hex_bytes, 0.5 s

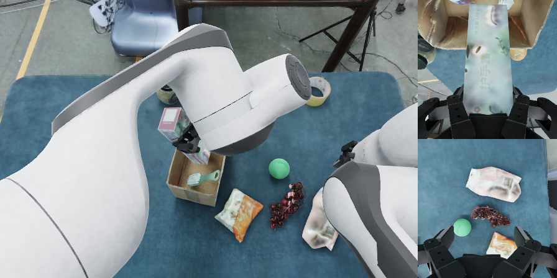R 286 613 147, 0 100 0, -23 0 -97, 85. L -67 586 270, -59 80 12, -22 -2 -97, 55. Camera 867, 0 92 39, 100 0 0

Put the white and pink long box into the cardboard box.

800800800800800800002A457F1A4E8008008005C2
